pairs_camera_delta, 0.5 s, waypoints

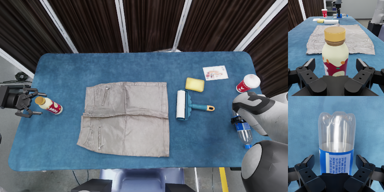R 523 139 839, -1 37 93, 100 -8 4, 85. L -509 41 782, 93 15 33, -3 94 -33, 85. Camera 861, 1 -34 -94

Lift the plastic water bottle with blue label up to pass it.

R: position x=+2 y=-6 z=+4 rotation rx=+1.8 ry=-0.1 rz=+0.4 grip=-4 | L: position x=-15 y=-37 z=-108 rotation rx=-1.4 ry=+0.3 rz=-0.5 grip=+1
